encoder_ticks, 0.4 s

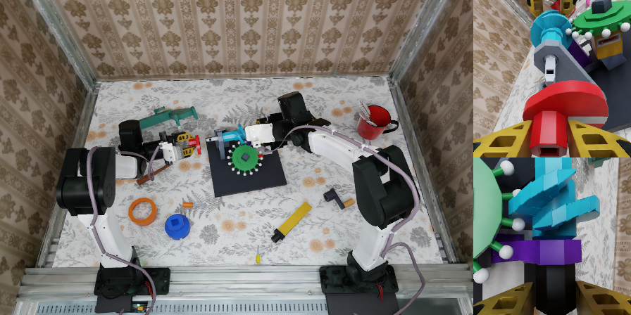R joints 23 104 70 -12 -18 -78, 415 -55 121, 46 56 -69, 77 14 63, 27. L joints -2 109 44 36 68 68, 386 156 109, 34 -92 -19, -76 -15 -64, 22. Camera -161 0 965, 50 2 -87, 0 -100 -2
2308,3233,2843,1915,1842,1158,27,2024,3286,2549,2461,2818,2822,22

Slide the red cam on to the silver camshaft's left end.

2308,3233,2843,1915,1842,1158,25,2000,3288,2539,2526,2808,2790,0
